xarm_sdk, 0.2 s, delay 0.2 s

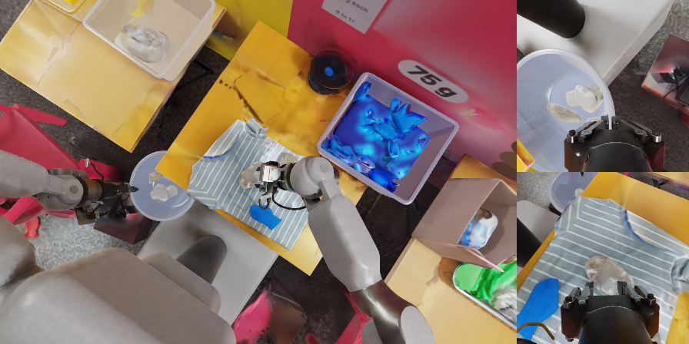R 329 7 21, -21 37 -90, 86 51 0, 40. L 62 330 -82, 17 -20 -96, -65 71 -26, 4. Camera 298 -25 972, 5 4 -100, 57 -82 0
right.set_servo_cartesian([328.8, 7.3, 20.5, 179.8, -25.5, 120.6])
right.set_gripper_position(384)
left.set_servo_cartesian([61.6, 330.5, -81.8, -164.7, -0.6, -137.8])
left.set_gripper_position(36)

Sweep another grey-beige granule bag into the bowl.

right.set_servo_cartesian([299.1, 50.8, 18.8, 179.9, -29.1, 123.0])
left.set_servo_cartesian([61.6, 330.5, -81.9, -164.7, -0.6, -137.7])
left.set_gripper_position(0)
